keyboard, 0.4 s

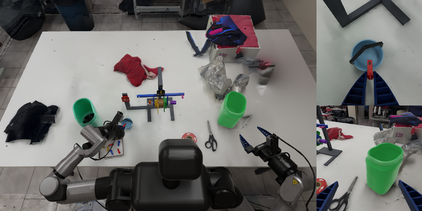R 457 912 374, -36 28 89, 93 -2 38, 102. L -232 1087 484, 31 79 53, 86 0 -50, 11. Camera 1157, -1 86 51, 100 1 0

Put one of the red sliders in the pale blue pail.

L> d6 f2 w10 q3 x11
